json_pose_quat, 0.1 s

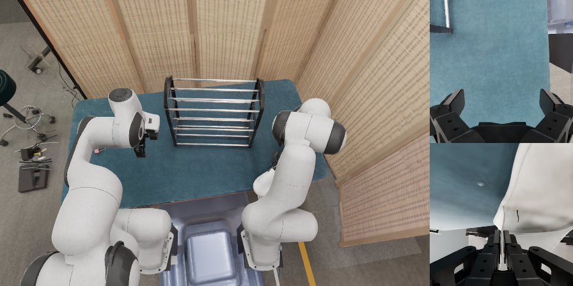R 308 -335 47, -50 73 -47, -77 -62 -16, 4. L 323 252 308, -2 1 -100, -100 0 2, 85. Camera -131 -6 1204, 46 -3 -89, -3 -100 2
{"right": {"position": [0.308, -0.335, 0.047], "rotation": [0.281, -0.790, 0.332, 0.433], "gripper": 0.004}, "left": {"position": [0.323, 0.252, 0.308], "rotation": [0.002, 0.706, -0.708, -0.012], "gripper": 0.085}}

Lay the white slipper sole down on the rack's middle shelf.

{"right": {"position": [0.306, -0.336, 0.066], "gripper": 0.000}}
